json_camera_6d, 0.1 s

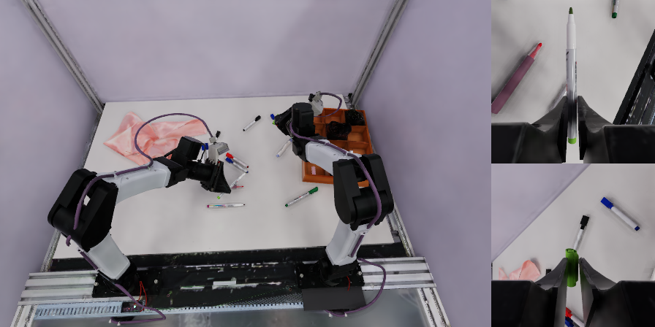R 123 -166 942, -12 -59 80, 70 52 48, 13. L -62 84 877, 80 22 56, 52 21 -83, 9. Camera 864, 0 -54 -84
{"right": {"position": [0.123, -0.166, 0.942], "rotation": [0.701, -0.620, -0.351, 0.703, 0.522, 0.482], "gripper": 0.013}, "left": {"position": [-0.062, 0.084, 0.877], "rotation": [0.297, -0.953, -0.055, 0.522, 0.210, -0.827], "gripper": 0.009}}

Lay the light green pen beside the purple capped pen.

{"right": {"position": [0.146, -0.172, 0.970], "rotation": [0.596, -0.729, -0.338, 0.791, 0.459, 0.405], "gripper": 0.000}, "left": {"position": [-0.069, 0.099, 0.867], "rotation": [0.403, -0.904, -0.139, 0.494, 0.343, -0.799], "gripper": 0.000}}
